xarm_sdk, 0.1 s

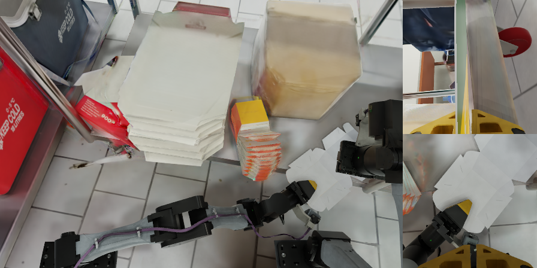R 190 -358 259, 34 -13 -93, -24 -97 4, 0. L 199 -362 8, 47 -88 -7, -1 7 -100, 2. Camera -34 -18 875, 43 0 -90, -1 -100 0
right.set_servo_cartesian([190.4, -358.4, 258.6, 177.4, -21.2, -13.1])
right.set_gripper_position(0)
left.set_servo_cartesian([199.3, -362.0, 7.9, -93.8, 1.1, -152.1])
left.set_gripper_position(14)

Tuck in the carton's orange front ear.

right.set_servo_cartesian([190.6, -358.5, 258.7, 177.4, -21.3, -13.1])
left.set_servo_cartesian([204.5, -357.6, 57.1, -91.5, 0.4, -152.3])
left.set_gripper_position(0)
